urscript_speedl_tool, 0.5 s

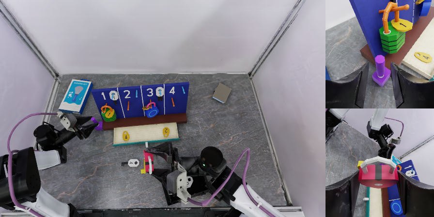R -34 600 124, -100 3 -3, -4 -64 76, 66. L -313 785 346, 70 7 71, 71 2 -71, 40. Camera 877, 1 88 47, 100 -1 0

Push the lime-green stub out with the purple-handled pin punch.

speedl(in_tool([0.000, 0.000, 0.000, 0.00, 0.00, 0.00]), a=5) # right
rq_move(182) # right
speedl(in_tool([0.000, 0.000, -0.001, 0.00, 0.00, 0.00]), a=5) # left
rq_move(136) # left
